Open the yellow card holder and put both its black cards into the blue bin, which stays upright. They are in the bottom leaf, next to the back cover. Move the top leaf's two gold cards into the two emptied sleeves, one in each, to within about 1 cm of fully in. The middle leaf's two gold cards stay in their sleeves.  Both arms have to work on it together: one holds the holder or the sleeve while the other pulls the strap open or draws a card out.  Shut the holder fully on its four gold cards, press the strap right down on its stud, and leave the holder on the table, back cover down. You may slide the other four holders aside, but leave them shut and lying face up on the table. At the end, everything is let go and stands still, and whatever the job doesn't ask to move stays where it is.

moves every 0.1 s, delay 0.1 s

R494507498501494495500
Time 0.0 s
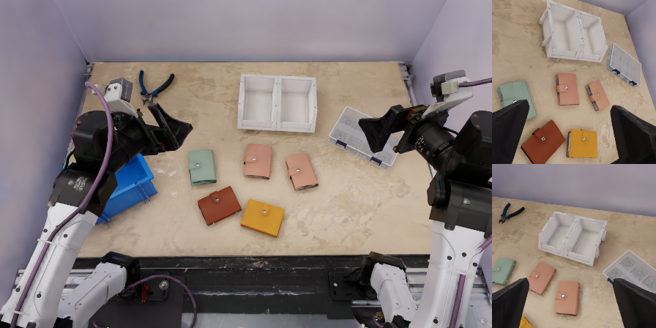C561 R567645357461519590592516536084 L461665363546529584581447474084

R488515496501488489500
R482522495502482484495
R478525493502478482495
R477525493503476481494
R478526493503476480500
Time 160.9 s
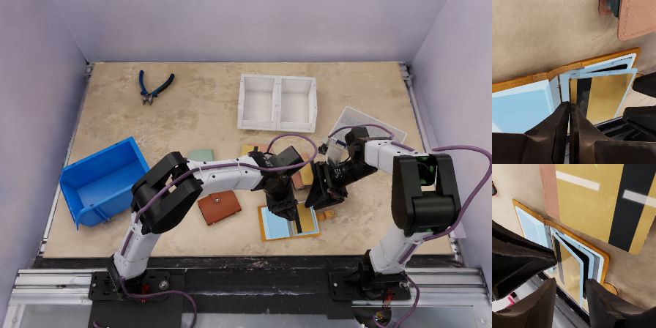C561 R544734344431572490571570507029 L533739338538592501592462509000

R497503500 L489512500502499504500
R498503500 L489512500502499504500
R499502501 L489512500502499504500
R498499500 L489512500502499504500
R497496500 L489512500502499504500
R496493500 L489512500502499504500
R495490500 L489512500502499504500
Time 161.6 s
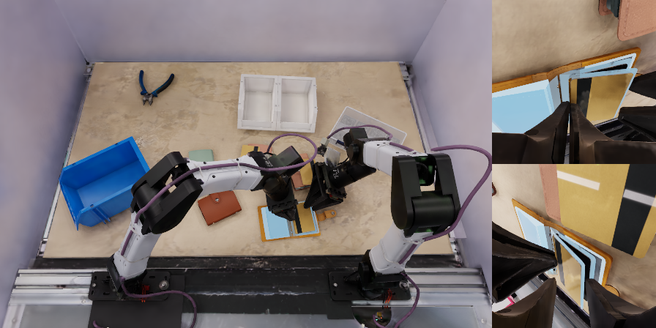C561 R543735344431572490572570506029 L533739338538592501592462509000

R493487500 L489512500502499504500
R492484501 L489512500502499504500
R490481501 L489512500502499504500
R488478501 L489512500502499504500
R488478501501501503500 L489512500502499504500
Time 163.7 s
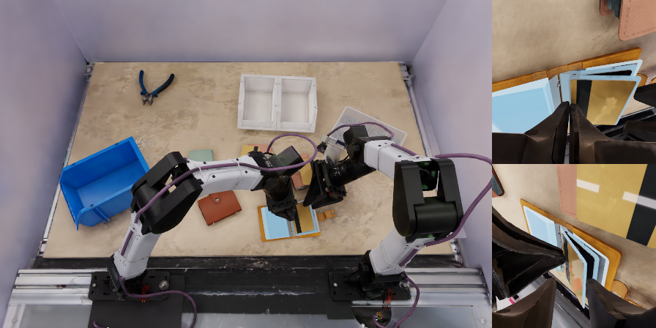C561 R543732344431572491572569506030 L533739338538592501592462509000

R509493503 L489512500502499504500
R506493505 L489512500502499504500
R504494505 L490512500502499504500
R503495505 L489512500502499504500
R503495505 L489512500502499504500
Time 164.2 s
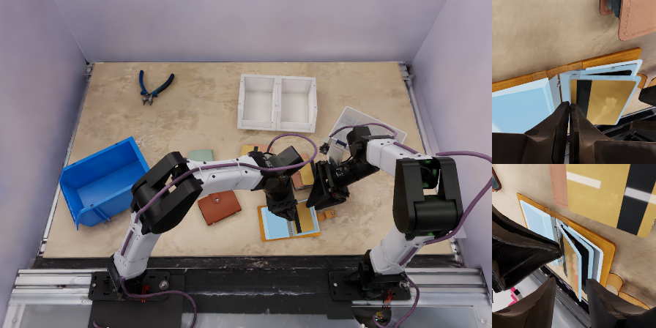C561 R544732343431572489572570505030 L533739338538592501592462509000

R503495505 L490512500502499504500
R503496505 L490512500502499504500
R502497503 L489512500502499504500
L489512500502499504500
L489512500502499504500
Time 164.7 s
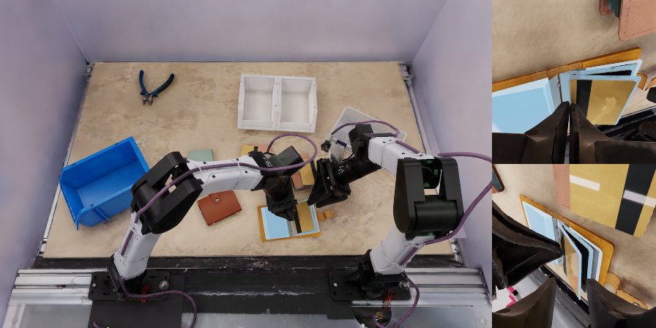C561 R545730344431572490571570507030 L533739338538592501592462509000

L490512500502499504500
L489512500502499504500
L489512500502499504500
R497503500 L489512500502499504500
R494505500 L489512500502499504500
R494505500 L489512500502499504500
R494506499 L490512500502499504500
R493507498500502500500 L490512500502499504500
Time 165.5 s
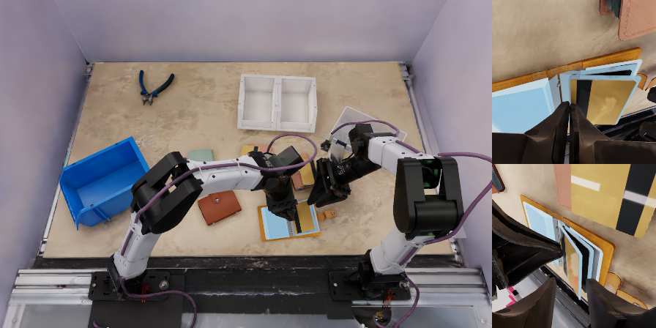C561 R545730344431572491571570507030 L533739338538592501592462509000

R492508497 L489512500502499504500
R492509495 L489512500502499504500
R492508496 L489512500502499504500
R492508497 L489512500502499504500
R494507497 L490512500502499504500
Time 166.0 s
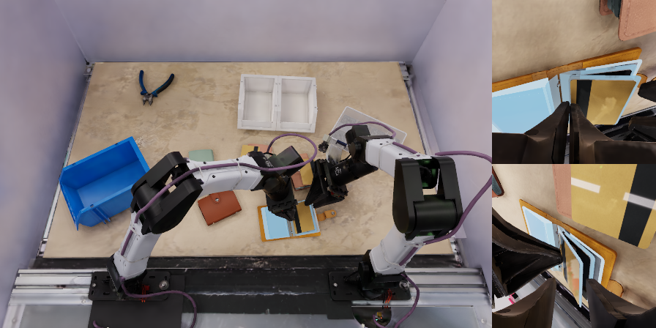C561 R543732345431572492571570507030 L533739338538592501592462509000

R495506496 L489512500502499504500
R497505496 L489512500502499504500
R497505495 L489512500502499504500
R497505495 L489512500502499504500
R497505495 L489512500502499504500
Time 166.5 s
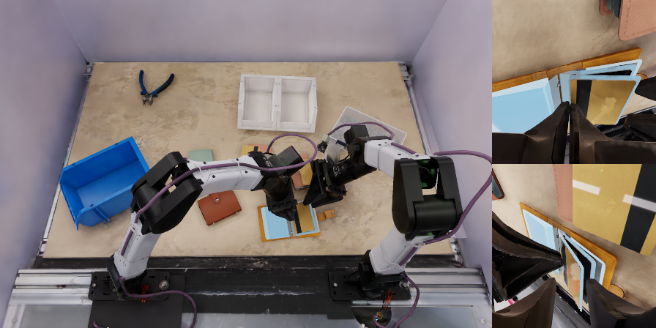C561 R543733345431572492571570507030 L533739338538592501592462509000

R498504495 L489512500502499504500
R498502497 L489512500502499504500
R498501497 L489512500502499504500
L489512500502499504500
L489512500502499504500
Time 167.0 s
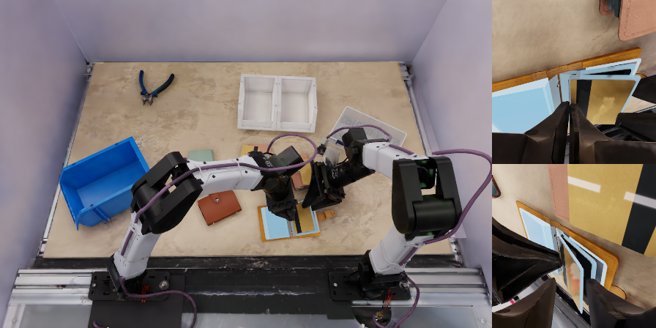C561 R542734343431572491571570506030 L533739338538592501592462509000

L489512500502499504500
L492508500502499504500
L494505500502499504500
L496500500502499504500
L498496500502499504500
L495486500502499501500
L491476500502498499500
R499497500 L479469498503498492500
R497494500 L466462496503498487500
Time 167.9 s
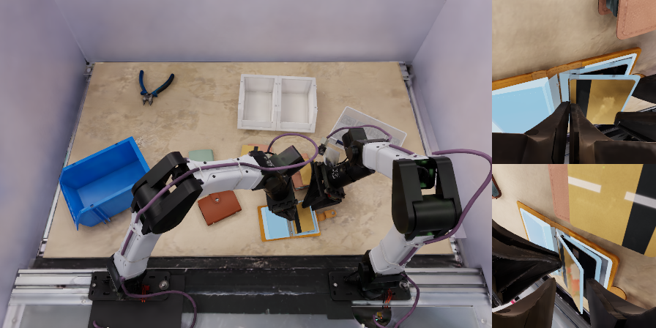C561 R542734344431572492571570506030 L533738338538593502592462508000

R497494500 L465464494503498486500
R496491500 L466468498503499485500
R495489501 L467477498504500485500
R495487502 L458486491502502486500
R495487503 L466487492502502488500
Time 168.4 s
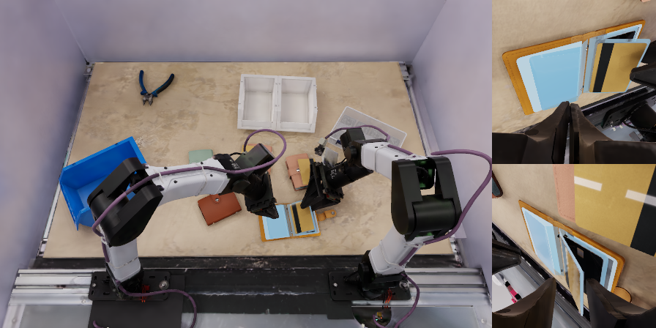C561 R541733343431571491571570505030 L519731336549587505586451511000

R494487503502500499505 L468483493503503487500
R492487503502500498505 L468483492504503486500
R490486503502500497500 L458487488503503486500
R493488504502500497500 L465488490503503488500
R491489505503501494505 L482488493503503491500
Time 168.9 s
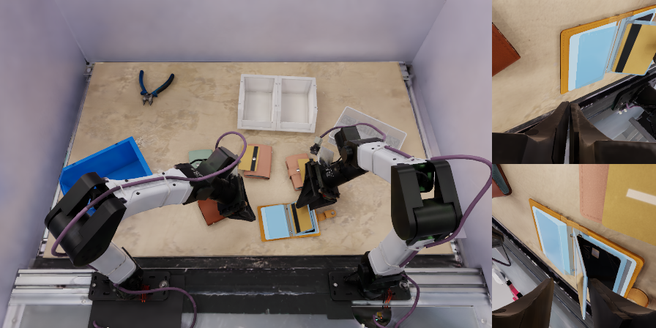C561 R537731342431571490571570506034 L504728334559580507579440512000

R489491504503501490505 L496491494503504494500
R481492503504501487500 L499495493501504496500
R475492504504502485500 L497497493501503497500
R472494506505504486500 L496498493500503498500
R471497508505505487500 L496498493
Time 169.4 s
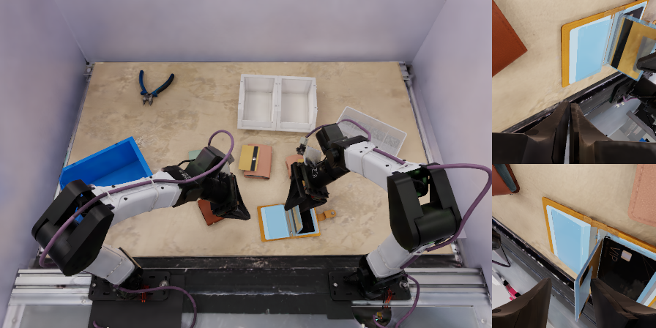C561 R529729339438577486577563508039 L502726334564577508576436509000

R481498511506506490500 L496498494
R483498514506506493500 L497498496
R484500515506506495500 L498498498
R486500514505504496500
R493496513505503497500
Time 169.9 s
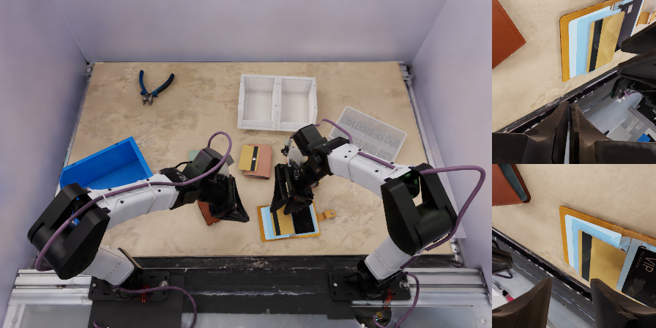C561 R520728338444582488582557507039 L501725332565575507575434507000

R501493513504503498500
R506491513505503499500
R508489511504502499500
R509487511504502499500
R509485510505502500500
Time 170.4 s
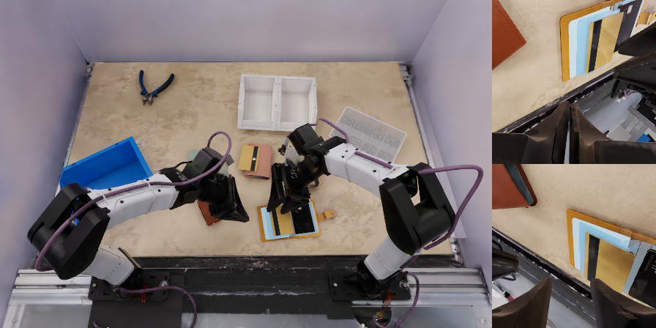C561 R519728339444582488582557506039 L501725332565575507575434507000

R508483509505501501500
R507485508505500501500
R505488507505499501500
R503490507505499500500
R503491507505499500500
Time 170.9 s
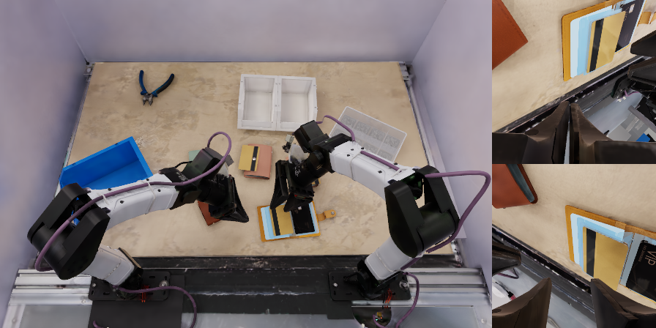C561 R521726339443582489582557504039 L501726332565576506575435507000

R502491507505499500500
R502491508505499500500
R502492508505500500500
R502496506504500500500
R503500502
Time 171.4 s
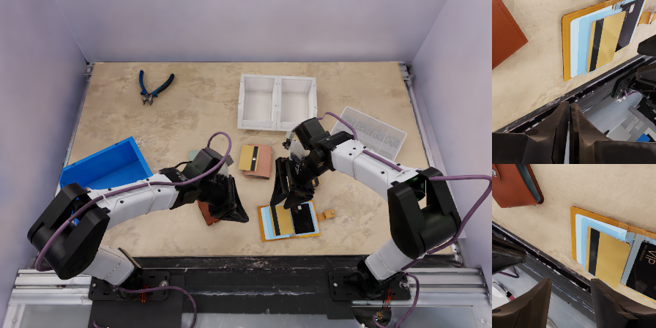C561 R521723341442581491581558507039 L501726332565576506575435507000

R502502501
R502503500
R502503500
R501503500
R501502500
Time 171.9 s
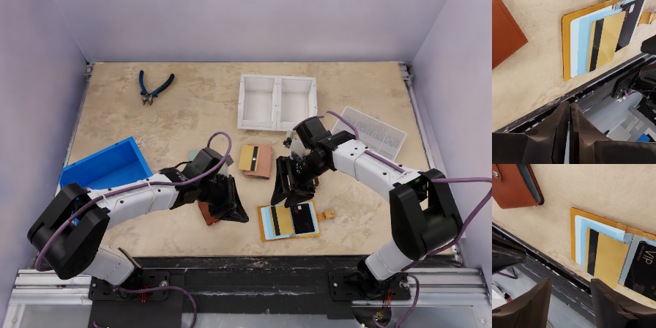C561 R521723341443582492581558508039 L501726332565576506575435507000

R501502499
hold
hold
hold
hold
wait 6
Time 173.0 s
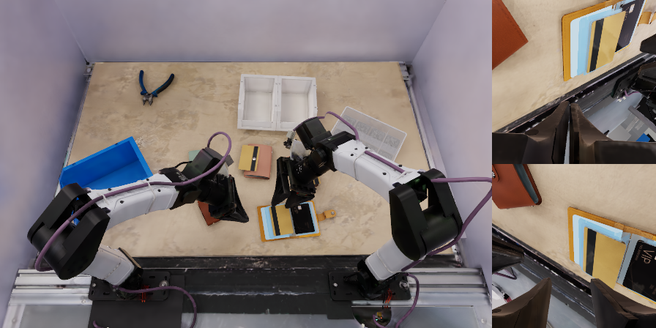C561 R522723341443582492582557508039 L501726332565576506575435508000

hold
R513503499500500502480
R528507497499500504480
R533507496499500505485
R535505494500498507486 L514501503500499503514
R533504490500495509487 L528501505500499507507
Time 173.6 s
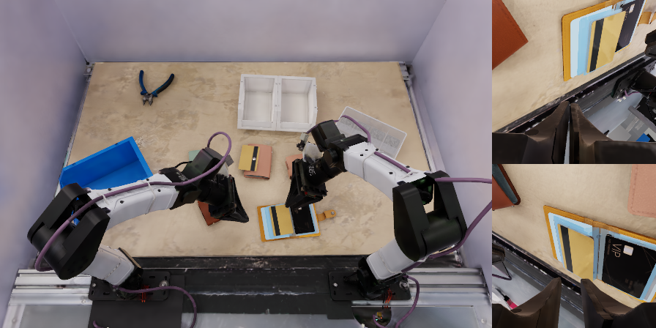C561 R531727342443582494582558504017 L501726332565576506576435508000

R529504488500495509491 L533500507500499508506
R529509484499495509496 L540498507500500509500
R527513480500494509500 L539498507499498510505
R522513481500494509500 L534500506499498510505
R510514485500495507500 L535502504499498511509
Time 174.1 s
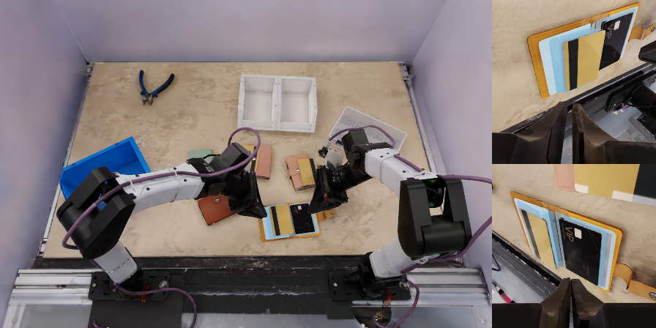C561 R544732339437578494578563504000 L514726335558582506581442507007

R498513490500495506500 L532502503498498511505
R492514492499495505500 L531502503498498511500
R491510496499497505500 L527505501498498511500
R492505498499497504500 L519509499498498511500
R492500498499498504500 L514510498498498510500
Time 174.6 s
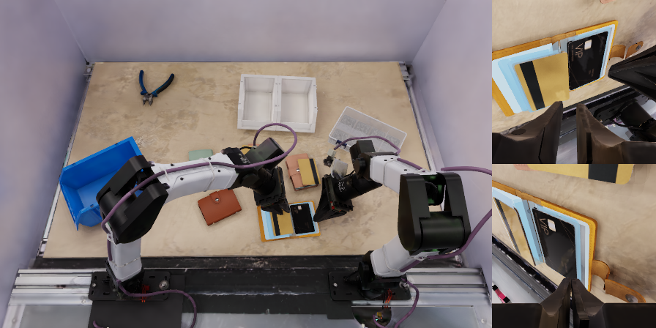C561 R547737336436576493576565505000 L528727338549587506587451508013

R493499498498498504500 L509508497499499508500
R493499497498498504500 L506507497499499507500
R493499496498498504500 L506506497500500506500
R494499497498498503500 L507506497500500505500
R496498498 L507507496500500505500
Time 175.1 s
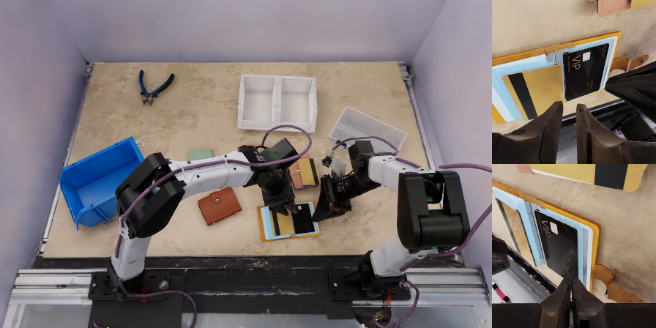C561 R546737335434575492575566506000 L531730339541591505590458509013

R498499499 L507507496499500505500
L507506497499500504500
L506504497500500503500
L503502496
L503500495
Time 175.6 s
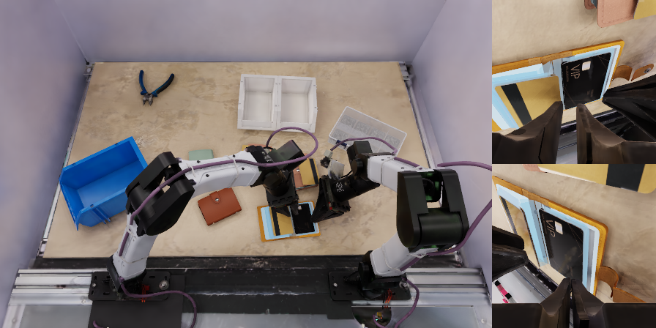C561 R545737335433574491574567506000 L533733339538592504592462510013

L503499496
L503498496
L503498496
L503499496
L502500498
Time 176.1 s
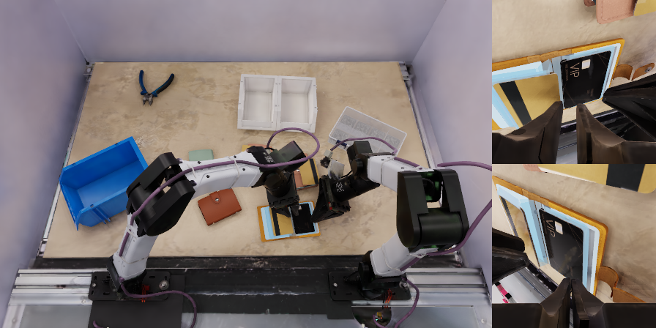C561 R545737335433574491574567506000 L533733338537593505592462509013

hold
hold
hold
hold
hold
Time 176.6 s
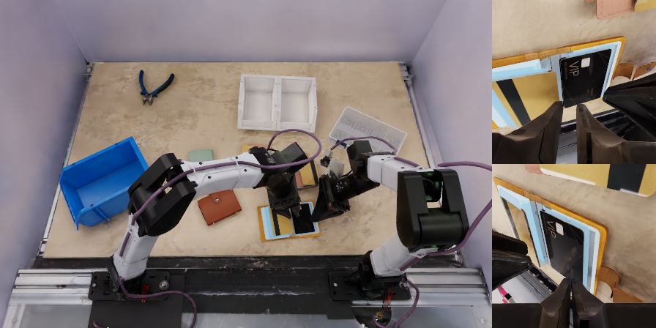C561 R545737335433574492574567507000 L534733338536593504593463509013

R501503500500499500500 L503502501500499501500
R501506500500498500500 L505504500500498501500
R501508500500497500500 L506506500499497502500
R501507500 L504506498499497502500
R501506501 L504507498
R501506502 L503507499
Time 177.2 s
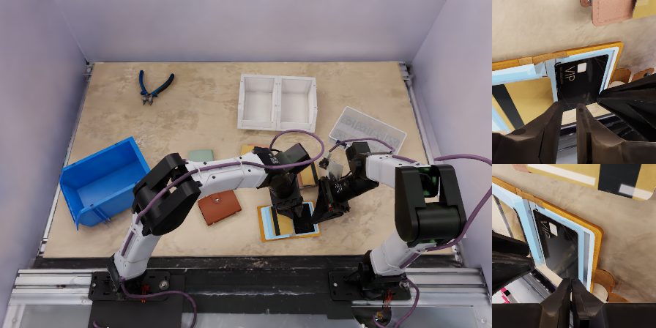C561 R545738334433574489573568507000 L535734338535593504593464512013

R501507502 L503508499
R501506501 L503506500
R501504500 L503503500
R501504500 L504500500
R501504500 L504499500
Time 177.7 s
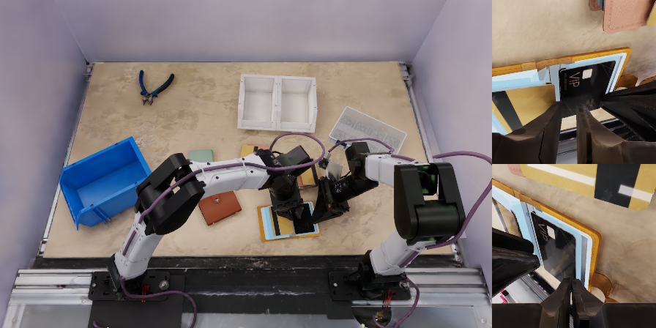C561 R545739335433573489573568508000 L535737338533594504593466513013

R501504500 L504499500
R501503500 L504499500
R501503500 L503499500
R501503500 L502500501
R501503499
R502503499
R502503499
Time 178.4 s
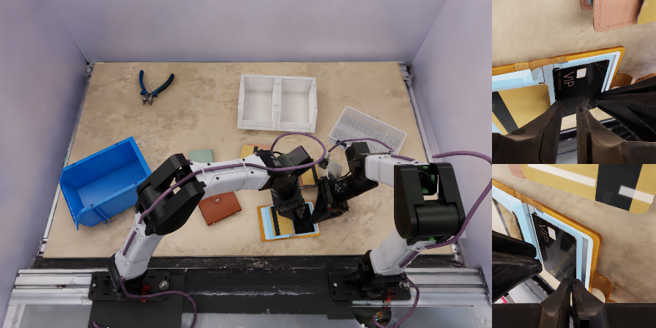C561 R545739335433573489573568508000 L536736338535594505593465513013

R502503499
R502503499
R502503498
R502503499
R502503498
R502503498
R502503499
R502503499
R502503498
R502503499
R502503499
R502503499
R502503499
R502503499
R503503499 L497502498
R503503499 L495503497499501502500
R502503499 L493504496498501503500
R502503498 L493503496498501503500
R502503498 L493504496498500504500
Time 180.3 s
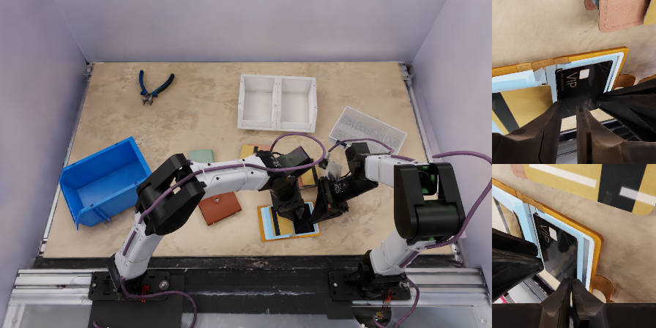C561 R545739335432573489572569508000 L536737338534594504593465513013

R503503499 L493505495498500504500
R502503499 L494506496498500504500
R502503499 L495507497498500503500
R502503498 L496508498498501503500
R503503499 L496509498498501503500
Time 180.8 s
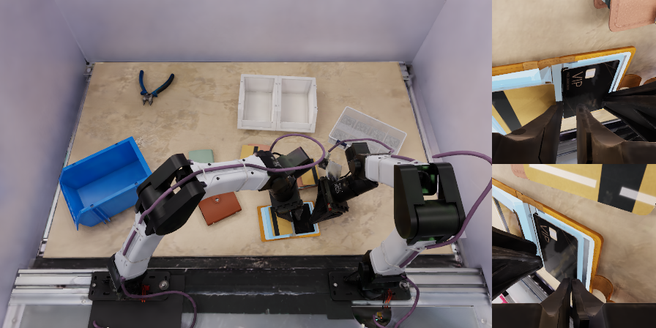C561 R545739335432573489572569508000 L535738337533594503594467513013

R503503499 L496507498499501503500
R502503499 L497505498
R502503498 L498503498
R502503498 L498502499
R502503499 L498502499
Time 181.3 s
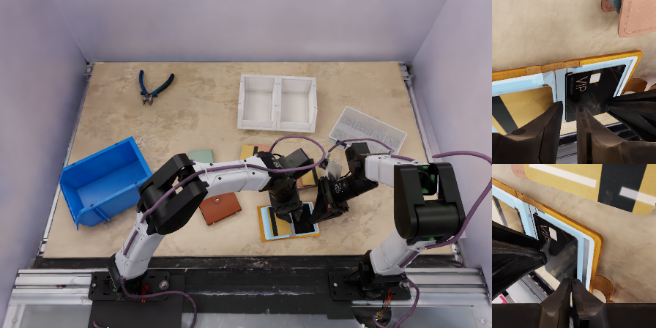C561 R545739335432573489572569508000 L534739337531595503594468513013

R502503499 L498502499
R502503499 L498502499
R503503499
R503503499
R503503499
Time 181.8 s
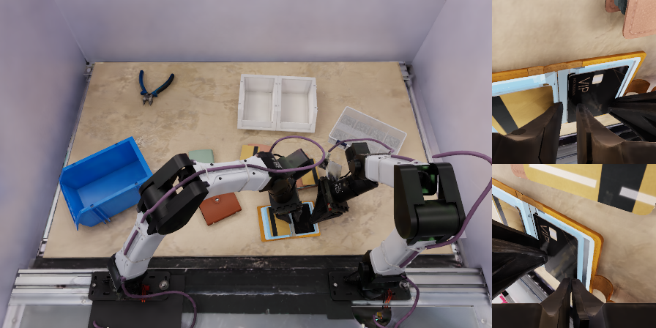C561 R545739335432573489572569508000 L534740337531595502594469513013

R502502499 L500500499
R502502498 L501499498499501500500
R502502498 L501499498499501499500
R502502499 L502498497498501498500
R502502499 L502498496
R502502499 L503498496498501498500
R502502499 L503498496498501498500
R502502499 L503498496498501498500
R502502499 L503498496498501498500
R502503499 L503498497
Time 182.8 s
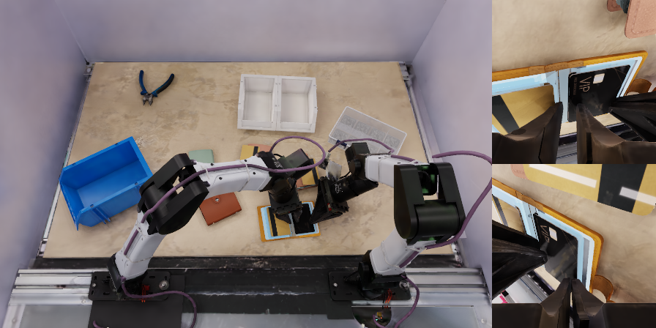C561 R545739335432573489572569508000 L534740336530595502594470513013

R502502499 L503498497
R503502499 L502498498
R503502499 L502498499
R502502499 L502498500
R502502498 L502499501
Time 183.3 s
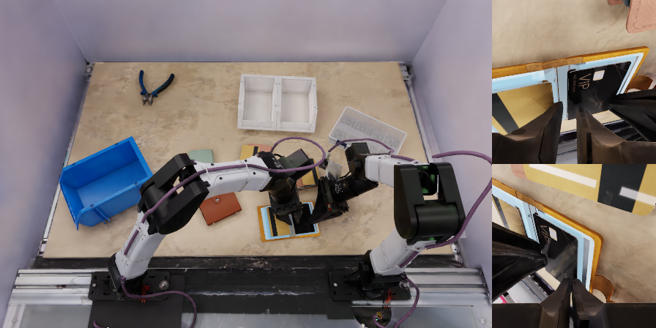C561 R545739335432573489572569508000 L534740335531595499594469513013

R502502498 L501499501
R502502499 L501499501
R502502499 L501499501
R502502499
R502502499
R502502499
R502502499
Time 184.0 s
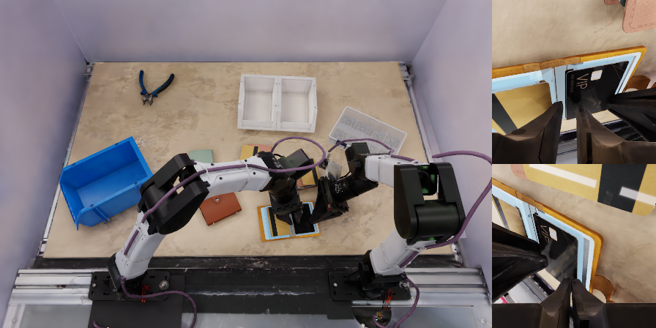C561 R545739335432573489572569508000 L535739335532595500594468513013

R502502499
R502502499
R503503499 L499500499
R503503499 L500499499499500500500
R502502499
R502502498
R502502498 L501499499500500499500
R502502499 L502499500
R502503499 L502499500
R502503499 L503498501500500498500
R502502499 L503498501
R502502499 L503498501
R503502499 L502498501
R503502499 L501499501
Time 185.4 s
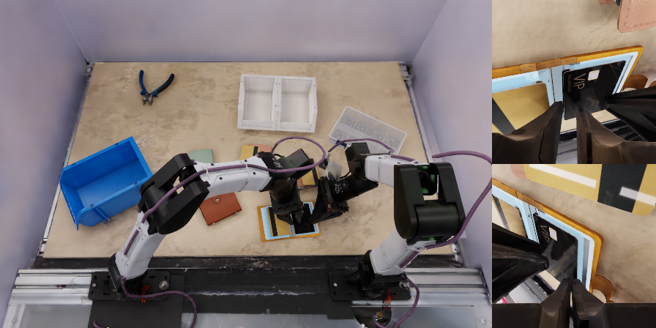C561 R545739335432573489572569508000 L535739335533594499594467513013

R502502499
R502502498
R502502498 L501499501
R502503499 L501498501
R502502499 L501498501
R502502499 L501498501
R503502499
R502502499
R502502499
R502503498
R502503499
R502502499
R502502499
R503502499
R503502499
R502502499
R502502499
R502502499
R502502499
R502502499
R502502499
R503502499 L502497501
R502502499 L502495501501500499500
R502502499 L503493501501500498500
R502502498 L503491502
R502502499 L503489503502500497500
R502502499 L503488502502500497500
R502502499 L504486502502500497500
R503503499 L504487502502500497500
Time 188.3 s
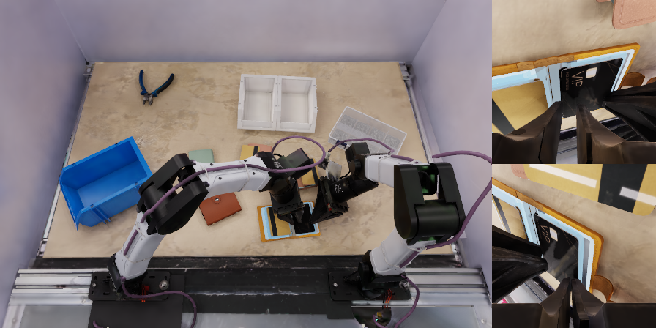C561 R545739335432573489572569508000 L536738336535594500593466513013

R503503499 L502492502
R503503499 L501496502
R502503498 L501497502
R502503498 L501497502
R502503498 L501497502
R502502499 L501497502
R502503499 L501497502
R502502499 L501497502
R503502499 L500497502
